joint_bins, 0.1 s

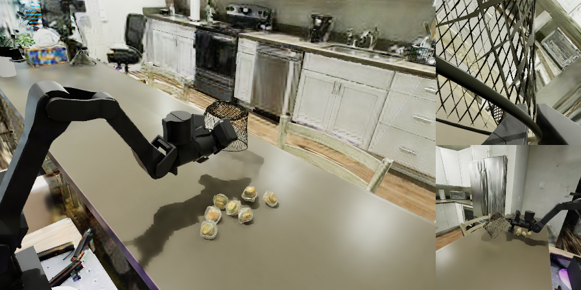R joints -3 122 62 61 0 -46, 573 -29 154, 100 -4 0, -3 -69 72, 3. Camera 59 -506 517, 60 63 -49, 74 -67 5

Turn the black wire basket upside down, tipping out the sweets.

134 138 134 132 135 136 0
